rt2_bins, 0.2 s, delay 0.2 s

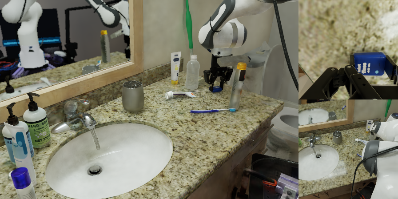R 378 -540 15, 0 0 -100, 76 65 0, 50. Camera 246 626 527, 33 -83 -45, -93 -37 0

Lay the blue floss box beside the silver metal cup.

0 154 166 139 128 127 166 224
